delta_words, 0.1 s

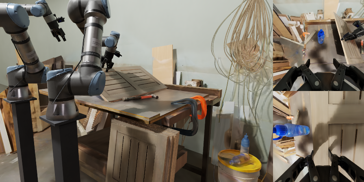R -271 100 1569, -34 90 27, 69 44 -58, 58. L -616 -131 1581, 31 87 38, 76 1 -65, 88. Camera 301, 0 18 98, 100 0 0

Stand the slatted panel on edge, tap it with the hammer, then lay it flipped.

R right 2 up 9 near 1 tipaway 1 close 40
